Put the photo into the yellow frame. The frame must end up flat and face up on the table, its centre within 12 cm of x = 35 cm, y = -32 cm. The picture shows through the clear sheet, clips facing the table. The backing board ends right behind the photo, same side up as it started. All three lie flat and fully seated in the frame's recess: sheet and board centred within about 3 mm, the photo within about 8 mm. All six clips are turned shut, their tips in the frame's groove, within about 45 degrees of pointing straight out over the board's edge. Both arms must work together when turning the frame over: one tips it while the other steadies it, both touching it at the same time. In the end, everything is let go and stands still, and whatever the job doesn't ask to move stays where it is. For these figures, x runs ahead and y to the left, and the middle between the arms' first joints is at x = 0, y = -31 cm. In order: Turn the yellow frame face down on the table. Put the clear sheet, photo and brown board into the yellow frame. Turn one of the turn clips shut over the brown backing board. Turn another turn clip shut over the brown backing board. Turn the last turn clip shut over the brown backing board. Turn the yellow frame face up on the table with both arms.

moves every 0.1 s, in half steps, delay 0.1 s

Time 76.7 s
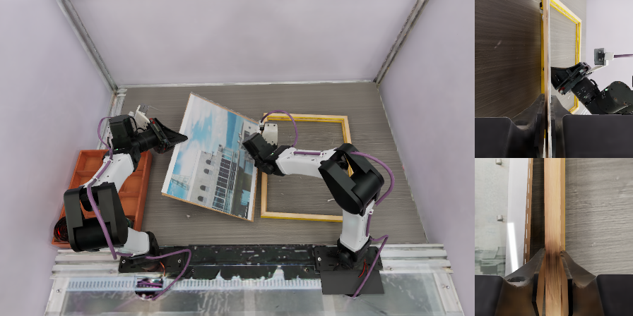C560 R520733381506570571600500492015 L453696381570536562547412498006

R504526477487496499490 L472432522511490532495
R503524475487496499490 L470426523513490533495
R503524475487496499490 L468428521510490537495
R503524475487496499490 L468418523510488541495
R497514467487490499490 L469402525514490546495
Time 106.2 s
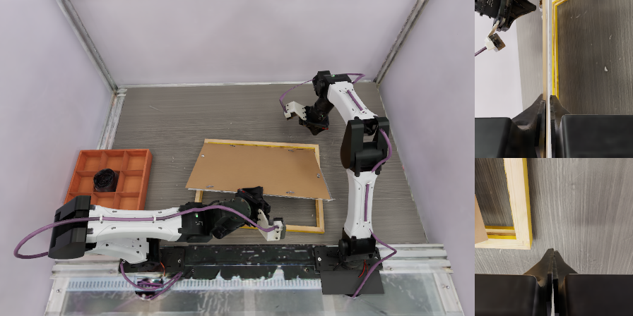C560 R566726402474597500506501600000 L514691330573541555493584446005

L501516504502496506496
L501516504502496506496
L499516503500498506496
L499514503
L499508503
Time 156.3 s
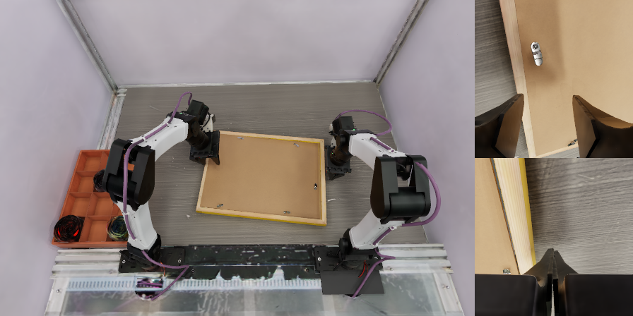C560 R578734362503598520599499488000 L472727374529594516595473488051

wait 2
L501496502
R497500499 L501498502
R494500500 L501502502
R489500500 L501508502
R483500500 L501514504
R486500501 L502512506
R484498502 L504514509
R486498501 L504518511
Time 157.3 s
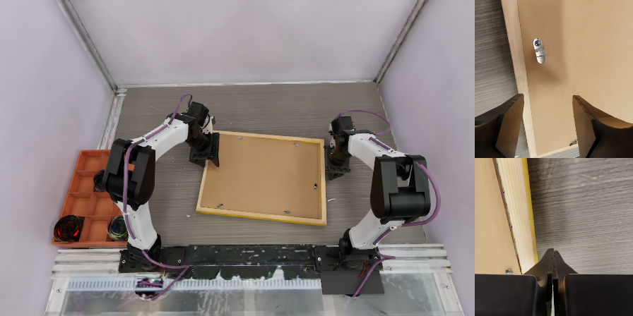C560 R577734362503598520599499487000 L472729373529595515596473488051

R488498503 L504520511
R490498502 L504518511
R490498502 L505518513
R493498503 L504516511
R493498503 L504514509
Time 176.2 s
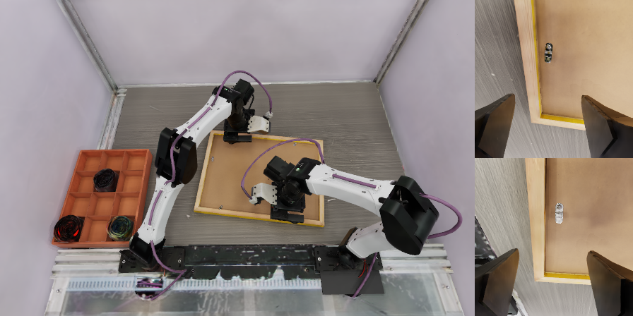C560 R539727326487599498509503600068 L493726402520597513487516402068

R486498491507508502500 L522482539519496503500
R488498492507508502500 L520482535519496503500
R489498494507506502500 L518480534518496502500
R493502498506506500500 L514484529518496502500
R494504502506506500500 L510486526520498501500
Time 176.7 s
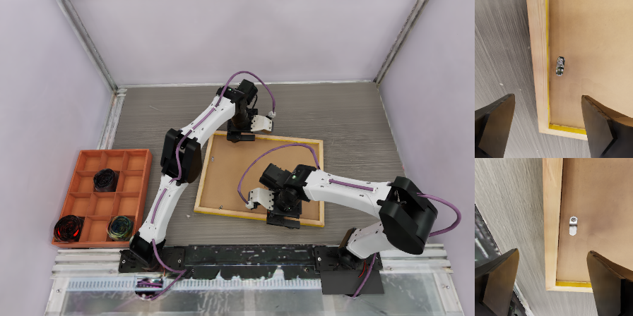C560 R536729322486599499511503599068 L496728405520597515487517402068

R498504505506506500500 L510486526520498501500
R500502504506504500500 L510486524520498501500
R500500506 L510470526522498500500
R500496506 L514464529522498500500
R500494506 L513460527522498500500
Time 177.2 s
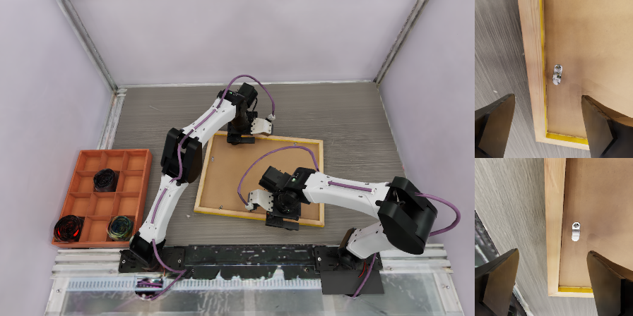C560 R536730322486599500512502599068 L495732404519597514487517402068

R500494506 L513456527521498498500
R502494506 L512458525519498499500
R501494504 L508460520514498497500
R501494504 L504462516512496497500
R501494502 L503466512509498496500
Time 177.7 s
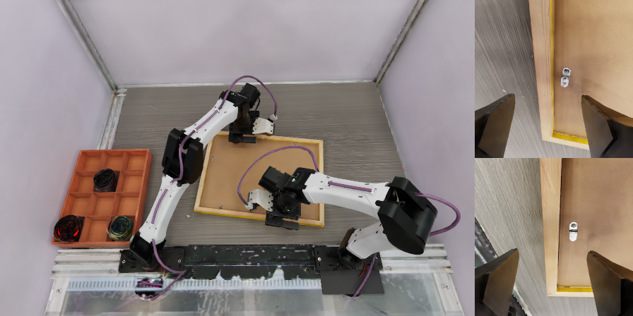C560 R536730323486599501513500599068 L497731406518596520486522403068

R499494503 L501474508505498496500
R498494501 L501486504
R498494501
R498494501 L498512494
R498494501 L497516493
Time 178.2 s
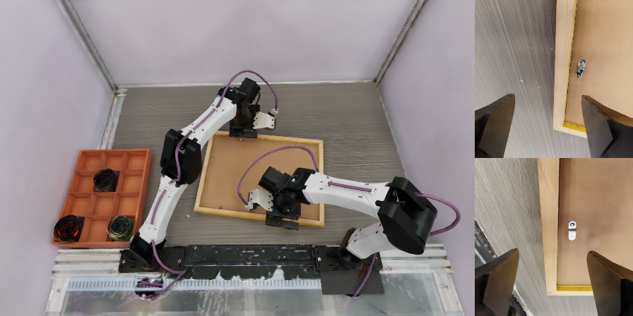C560 R536730323487599502513500599068 L498725409520595525488528405068

R496494501 L497516493
R496494501 L497514493
R494494502 L497514493
R496496501 L498514494
L500514496
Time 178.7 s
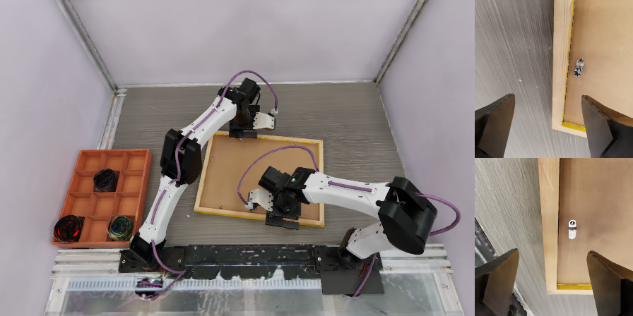C560 R536730323487599502513500599068 L497725408520595524488527404068

L500512496
L501512497
L501512497
L501512497
L501510497
L499510498
R497504499 L503514497
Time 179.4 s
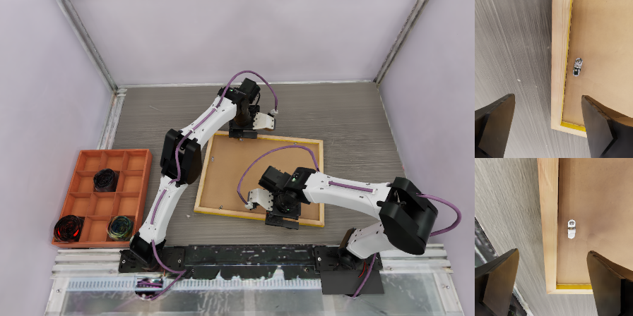C560 R536730323487599502513500599068 L497725408519595524488526404068

R497508497500502500500 L509516496500502500500
R494516496 L511524496
R491522495 L509530496500504500500
R494522496500504500500 L509528496
R499528496 L509524501
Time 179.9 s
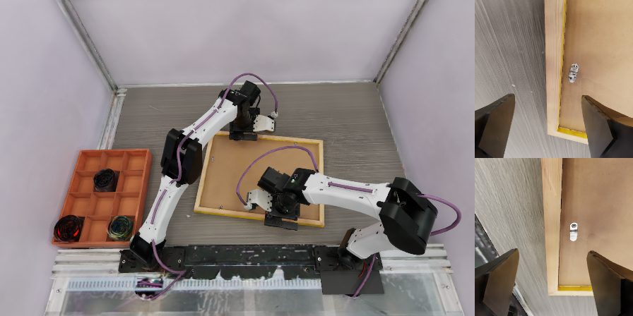C560 R535730322485599503513499599068 L497729407519596522487525404068

R504532499497504497500 L508524503
R507538497496504495500 L505528502
R510538494495502493500 L504528500
R510538494496502495500 L505526502
R511536496498502494500 L505526502
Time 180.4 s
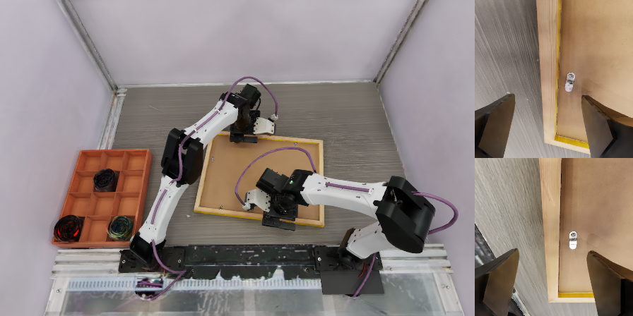C560 R533731323485599503514499599068 L498732407519596522487525404068

R511534496498502494500 L505522502
R511530496498502494500 L504520500
R510526494496502495500 L504514500
R510524494496502495500 L504514500
R512524493496502495500 L504514500
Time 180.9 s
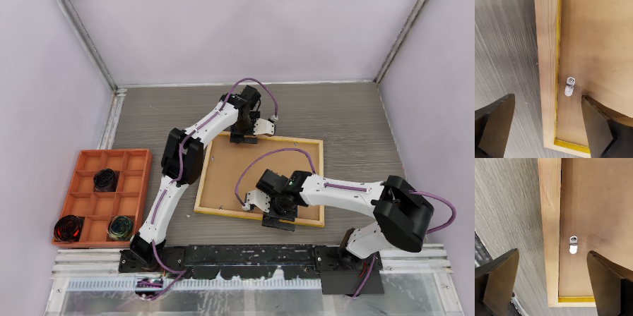C560 R533733323484599503514499599068 L498733407519596523487525404068

R513524495496502495500 L504514500
R513522495498502494500 L504514500
R507514497 L504514500
R503506501 L504514500
R503506501 L504514500
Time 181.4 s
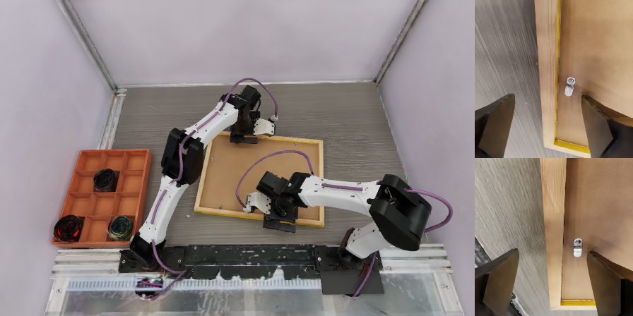C560 R534735322486599502514500599068 L498733407519596523487525404068

R502506499 L507510502
R502506499 L511508500
R502504499 L511508500
R502504499 L511508500
R502506499 L511508500
R502504499 L511508500
R503504501 L511508500
R503504501 L511508500
R502504499 L511508500
R502504499 L511508500
R502504499 L511508500
R503504501 L511508500
R503506501499500498474 L509514501
R502506499499500498474 L511520500
R501506497497498499480 L511526500
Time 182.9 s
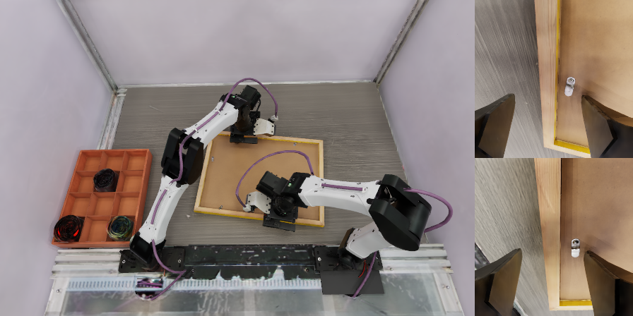C560 R534735323486599504515498599054 L498733407519596523487525404068

R502504488493498498500 L509532501
R502504488493498498481 L509532501502502499474
R502504488493498498481 L509530501502502499474
R503504486491498499486 L509530501502502499480
R502504484489498500495 L507526506
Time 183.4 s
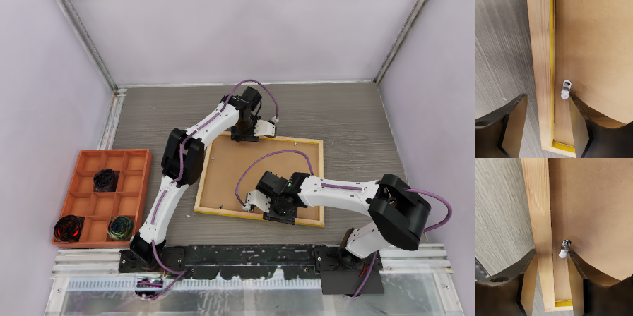C560 R534735324487599507515495599030 L499734406519596522487525404044

R502504484489498500495 L505524507
R502504484489498500495 L505524507
R502504482491498499505 L504524505
R502504482491498499490 L504524505502502499482
R502504482491498499490 L504524505502502499482
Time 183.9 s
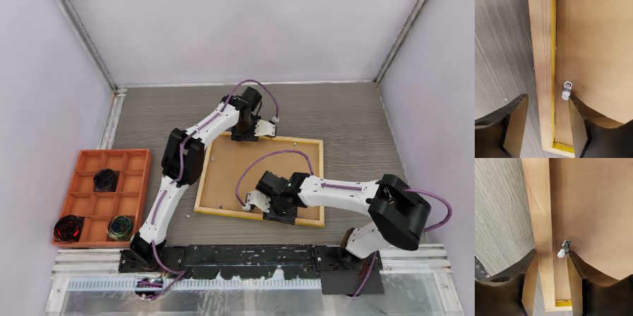C560 R534735324487599507515495599029 L499734406519595523487525404040

R502504484491498499490 L504524505502502499486
R503506486491496499487 L503520507
R504506488493498498489 L503520507
R503506490493498498491 L502520506
R504506494 L502520506
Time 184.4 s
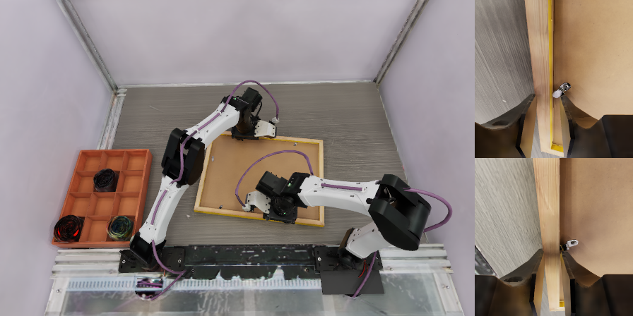C560 R534735323486599504516498599017 L499734406519596523486525404025

R505506496 L502520506
R504506494 L504520505
R502506495497498499485 L504520505502502499487
R502506495 L502520506502502499487
R503506497497498499487 L502522506500500500490
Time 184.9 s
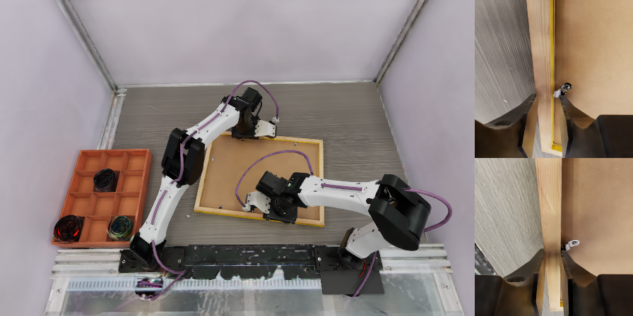C560 R534735323486599504515499599015 L499734407519595524487527405019

R505506496497498499487 L499522498
R505506496497498499487 L501522497
R503506497 L501522497
R505506496 L501522497498502501484
R504506494 L499522498
R502506495 L499522498
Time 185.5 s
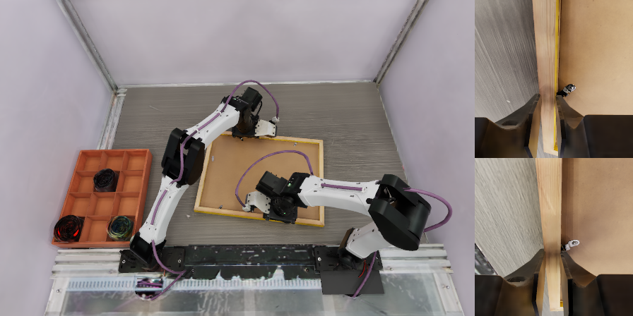C560 R534735323486599504515499599015 L499734407520595524487527405016

R502506495 L499522498
R505506496 L499522498
R505506496 L501522497
R505506496 L501522497
R503506497 L501522497
R503506497 L499522498
R504506494 L499522498
R504506494 L499522498
R504506494 L499522498
R503506497 L499522498
R505506496 L499512498496502501514
R505506496 L499502498496502501505
R503506497 L501492497498502501505
R502506495 L499486492
R502506495 L502484493496502501513
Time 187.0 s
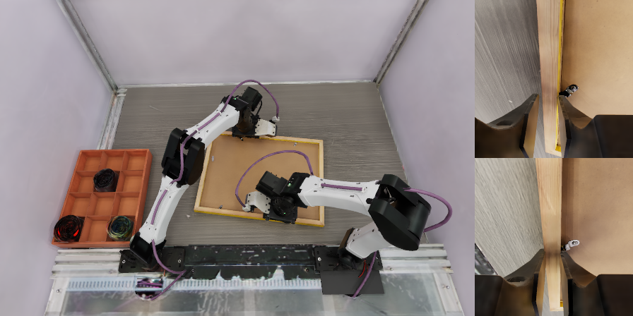C560 R534735323486599504515499599015 L499734408520595525487528405021

R502506495 L504480494496502501513
R503506497 L503484492496502501524
R505506496 L502486493496500501515
R505506496 L501490491496500501511
R505506496 L499498487
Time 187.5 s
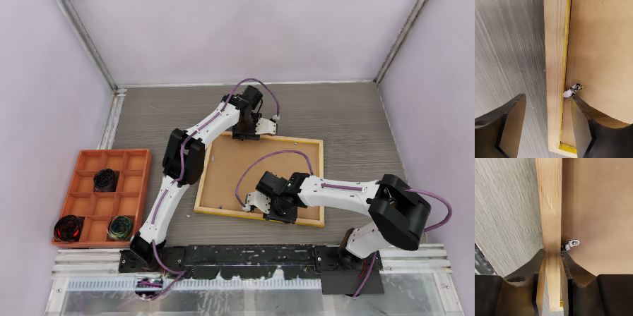C560 R534735323486599504515499599015 L500733408520595525487528405047

R505506496 L501492491
R503506497 L501494491
R502506495 L501494491
R502506495 L501494491
R502506495 L501492491
R505506496 L501492491
R505506496 L501494491
R505506496 L502494493
R503506497 L500494496
R503506497 L500492500
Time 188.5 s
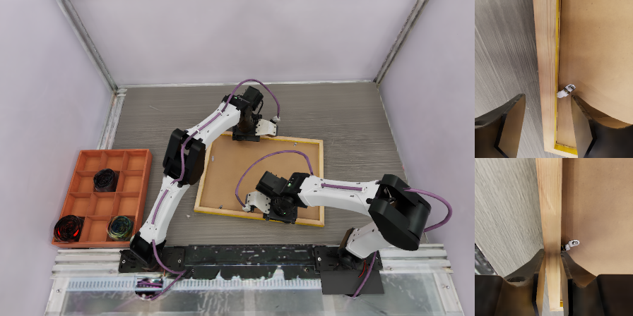C560 R534735323486599504515499599015 L500734407519595523486526404048

R505506496 L500492506
R502506495 L499494509
R502506495 L499496509
R502506495 L498498507
R505506496 L500498506
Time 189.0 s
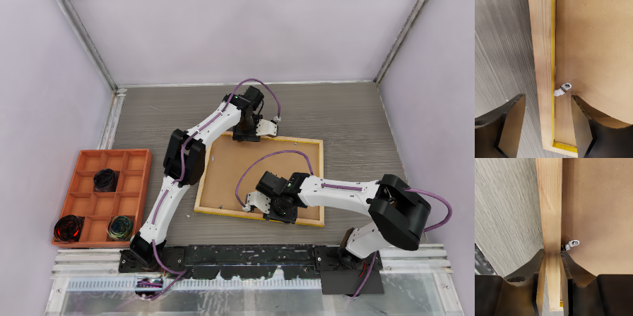C560 R534735323486599504515499599015 L500733406519596522486525404048

R505506496 L502498506
R505506496 L501498504
R505506496 L501498504
R505506496 L501498504
R502506495 L501498504
R502506495
R502506495
R505506496
R505506496 L498506501
R505506496 L498514501
R505506496 L497518499
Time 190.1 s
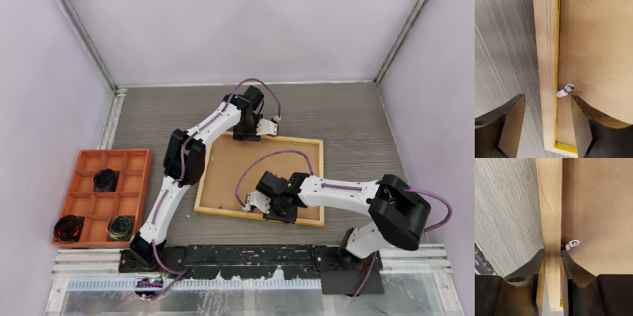C560 R534735323486599504515499599015 L501733407520595523486526404048

R503506497 L497522497
R503506497 L493528492
R502506495 L493526492
R504506494 L493530492
R503506497 L493530492497502503488
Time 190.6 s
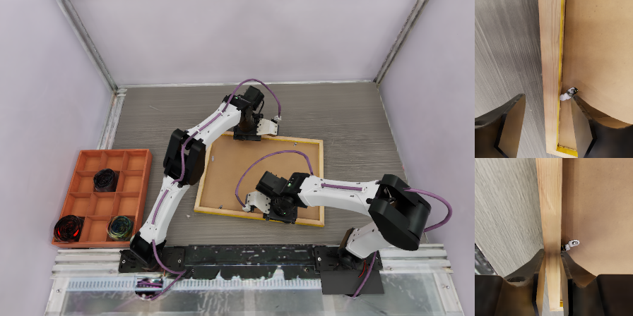C560 R534735323486599504515499599015 L501733408521595524487528405048

R505506496 L493530492497502503488
R505506496 L493530494497500503491
R502506495 L494526500
R502506495 L494526502
R503506497 L494526502
R505506496 L494526502499500503487
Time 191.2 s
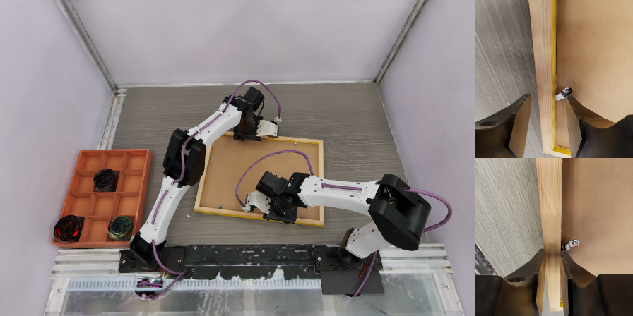C560 R534735323486599504515499599015 L501733406520595523486526405037

R505506496 L494526502499500503487
R503506497 L495526504501500502490
R503506497 L496524510
R503506497 L496524510
R502506495 L496524510
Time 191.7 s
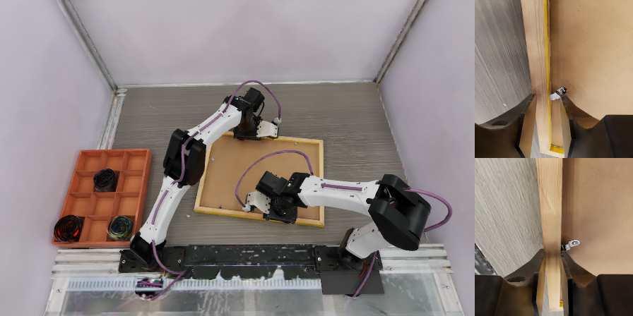C560 R534735323486599504515499599015 L501734405520596522486525404026

R502506495 L496524510503500501486
R504506494 L496522510503500501486
R505506496 L495524509503500501489
R505506496 L490526497
R505506496 L490526497
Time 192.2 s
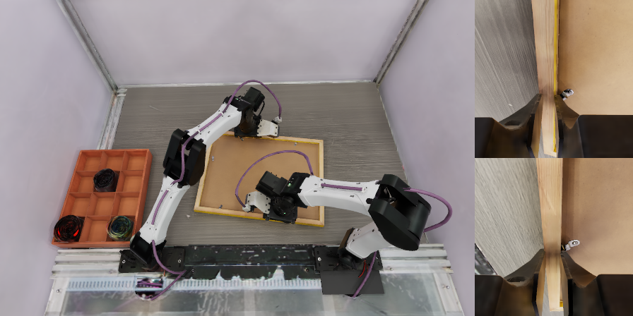C560 R534735323486599504515498599015 L502733407521595524486528405013

R504506494 L491526499
R504506494 L491526499495500504487
R504506494 L491526499495500504487
R505506496 L491526499497500503489
R506506493 L488524503
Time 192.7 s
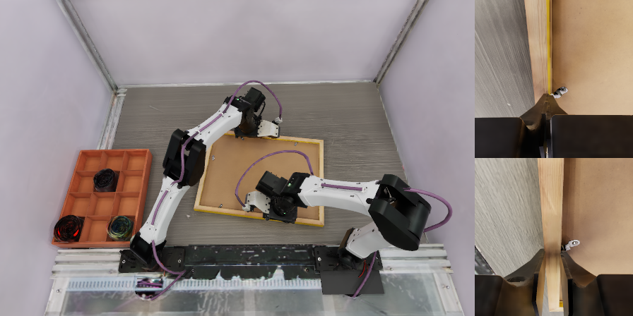C560 R534735323486599504515498599015 L502733406521595524486527405000

R506506493 L488524503
R506506493 L488524503
R506506493 L488524503
R506506493 L488524503
R505506491 L488524503
R505506491 L488524503
R505506491 L488524503
R506506493 L488524503
R506506493 L488524503
R506506493 L488524503
R504504494 L490518502
R504504494 L492512501
R503502497 L495498498
R501500497 L497486497
R499498496 L493482494494500502514
R496498495 L488478492493498503509
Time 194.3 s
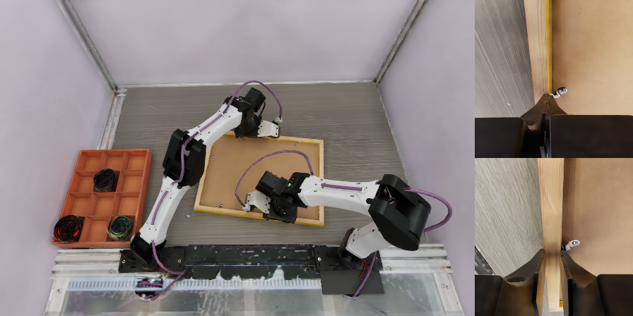C560 R534735323486599504515498599015 L502733406521595524486527405000

R489498489497494497490 L473478487489498504522
R483498485497494497490 L460478479483496507512
R477498481497492499490 L450482477481496506527
R472498479496490500490 L448480478480496504518
R472498479496490501490 L459482478482498503513
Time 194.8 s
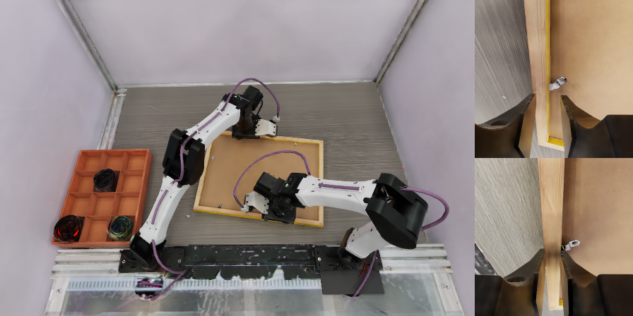C560 R533735322488599504515498599015 L498732405518596520487523403032

R473498481496490501490 L466480475484500502516
R473498481495490504490 L473478476486500501515
R470498479495490504490 L476476477486500501511
R471498481496490506490 L477474479487500501500
R468498480496488506490 L476476482488500503506
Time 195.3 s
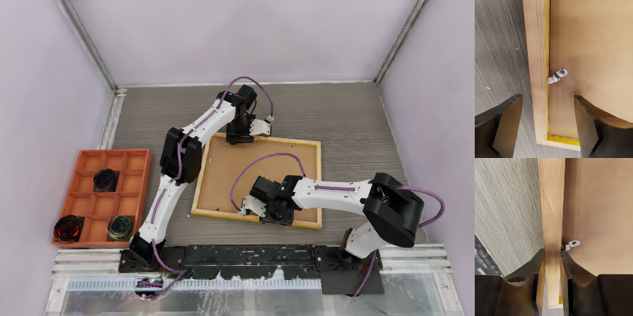C560 R531735321490599504513497599015 L493733404516598514489516402054

R468498480494488507490 L477482481488500503506
R472498483494490507490 L484484481490502502505
R473498487495490509490 L489486483492502501500
R474498489495492509490 L492486486494502500500
R474498489495492509490 L492486486494502500500
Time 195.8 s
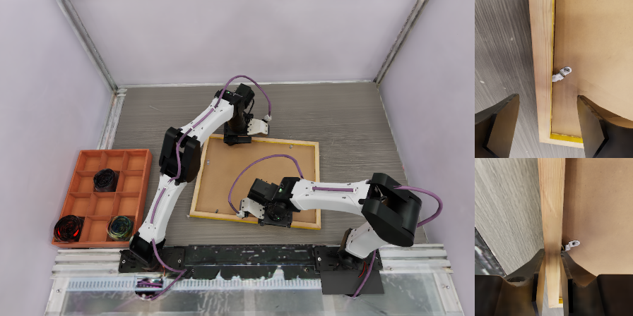C560 R531735320490599504512497599015 L491733403515598512490514401060

R474498489495492509490 L492486486494502500500
R473498487495492509490 L492486486494502500500
R473498487495492509490 L492486486494502500500
R474498489495492509490 L492486486494502500500
R474498489495492509490 L494486490
R474498489495492509490 L496484495
R474498489495492509490 L499484503
R474498489495492509490 L502484506
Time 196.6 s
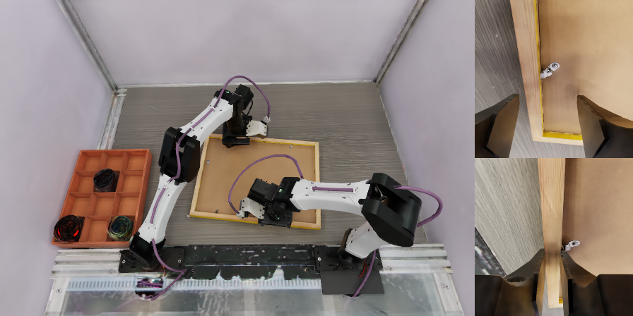C560 R531735320490599504512497599015 L490733401514599507489509401060

R474498489495492509490 L504486505
R474498489495492509490 L501492504
R473498487495492509490 L501494502
R474498489495492509490 L501494502
R474498489495492509490 L501494502
R474498489495492509490 L501494502
R474496489495492509490 L501494502
R474498489495492509490 L501496502
R474498489495492509490 L503494501
R473498487495492509490 L501496502
R474498489495492509490
